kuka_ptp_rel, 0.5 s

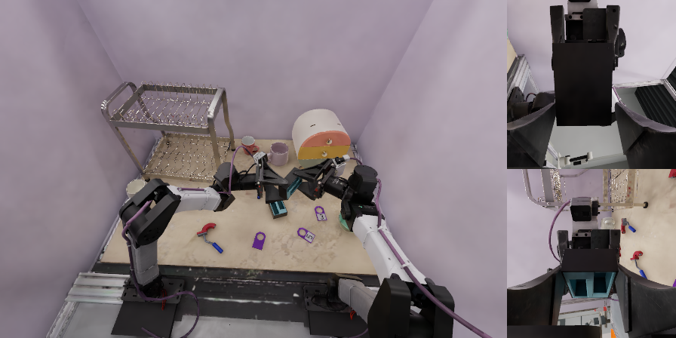R joints -6 66 39 13 -56 76, 307 -172 267, 62 77 -14, -4 -15 -99, 61. L joints -41 113 63 63 48 -102, 267 -126 264, 0 -99 15, 3 15 99, 77. Camera -91 -47 801, 63 4 -78, 4 -100 -1

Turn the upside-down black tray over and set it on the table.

R: PTP_REL {A1 0.17, A2 0.19, A3 -0.07, A4 0.28, A5 0.17, A6 0.07}
R: GRIP(51.3)
L: PTP_REL {A1 3.81, A2 -2.80, A3 -6.28, A4 4.70, A5 3.32, A6 -1.19}
L: GRIP(77.0)
